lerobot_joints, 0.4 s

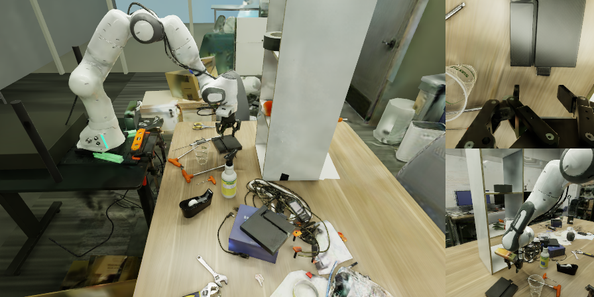R joints 11 40 1 -112 1 153 80, 594 121 126, -1 1 -100, 94 35 -1, 56. Camera 579 -1000 872, -1 80 -59, 100 1 0
{"j1.pos": 10.7, "j2.pos": 40.0, "j3.pos": 0.6, "j4.pos": -112.3, "j5.pos": 0.5, "j6.pos": 153.1, "j7.pos": 79.8, "grip.pos": 70}

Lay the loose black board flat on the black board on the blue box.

{"j1.pos": 12.8, "j2.pos": 44.5, "j3.pos": -0.5, "j4.pos": -107.4, "j5.pos": 0.5, "j6.pos": 153.4, "j7.pos": 83.2, "grip.pos": 70}
